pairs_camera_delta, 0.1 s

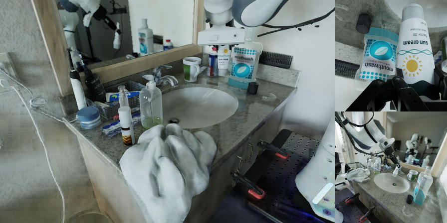R 214 -237 756, 31 35 88, -93 -8 36, 42. Camera 392, -2 -86 -50

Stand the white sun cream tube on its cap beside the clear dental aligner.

position x=+82 y=+19 z=-9 rotation rx=+6.5 ry=+11.3 rz=+4.4 grip=-40
